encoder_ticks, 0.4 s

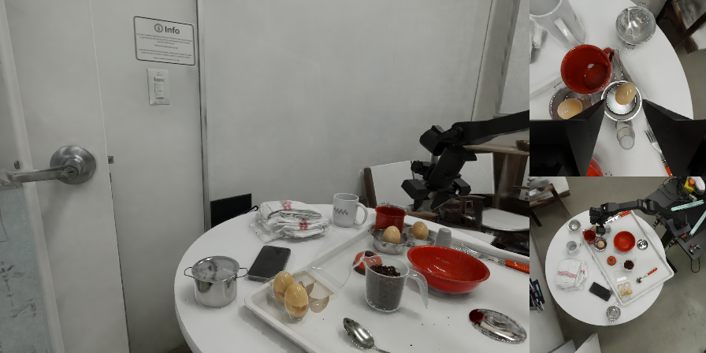R joints -24 149 131 -49 0 0, 539 -241 116, 36 -15 -92, -40 -92 0, 54. Camera 175 659 419, 75 -61 -25, -63 -78 2
1773,3743,3540,1486,2044,2044,54

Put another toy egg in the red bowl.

1867,3724,3524,1519,2063,2075,55
